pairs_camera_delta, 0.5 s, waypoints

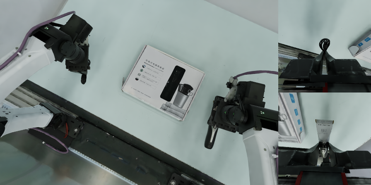R 278 109 651, 5 6 100, 95 30 -7, 35. L -212 -85 686, -1 4 100, 100 3 1, 8. Camera 757, 0 -17 -99

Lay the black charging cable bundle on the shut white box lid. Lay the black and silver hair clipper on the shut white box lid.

R: position x=+0 y=-5 z=-20 rotation rx=+2.3 ry=+0.6 rz=+0.0 grip=-15 | L: position x=+1 y=-5 z=-13 rotation rx=+1.6 ry=+0.8 rz=-0.7 grip=-8
